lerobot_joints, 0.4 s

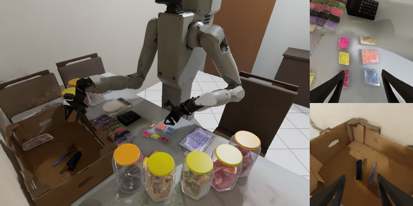R joints -23 -6 2 86 15 -43 42, 766 -152 238, 73 47 -50, 54 -84 0, 58. L joints -25 25 2 -127 -25 26 80, 319 162 127, 14 -65 -75, -98 -22 1, 72. Camera 1000 658 828, -62 -55 -57, -67 75 0
{"right_j1.pos": -23.0, "right_j2.pos": -5.9, "right_j3.pos": 1.9, "right_j4.pos": 85.8, "right_j5.pos": 14.6, "right_j6.pos": -43.0, "right_j7.pos": 42.3, "right_grip.pos": 65, "left_j1.pos": -25.4, "left_j2.pos": 25.0, "left_j3.pos": 2.3, "left_j4.pos": -127.4, "left_j5.pos": -25.3, "left_j6.pos": 26.3, "left_j7.pos": 80.0, "left_grip.pos": 80}

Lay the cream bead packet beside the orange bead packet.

{"right_j1.pos": -23.0, "right_j2.pos": -5.9, "right_j3.pos": 1.9, "right_j4.pos": 85.8, "right_j5.pos": 14.6, "right_j6.pos": -43.0, "right_j7.pos": 42.3, "right_grip.pos": 66, "left_j1.pos": -25.9, "left_j2.pos": 26.0, "left_j3.pos": 2.9, "left_j4.pos": -127.6, "left_j5.pos": -23.7, "left_j6.pos": 26.4, "left_j7.pos": 79.9, "left_grip.pos": 81}
